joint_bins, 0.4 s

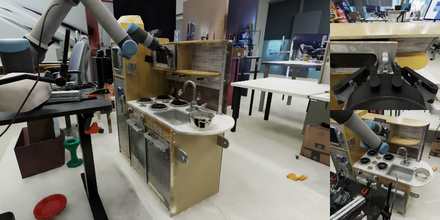R joints -195 -52 103 -200 -76 -8, 790 -13 408, 87 1 -50, 1 -100 0, 42. Camera 150 -1117 437, 46 84 -30, 87 -48 0

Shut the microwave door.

128 129 126 129 129 128 125
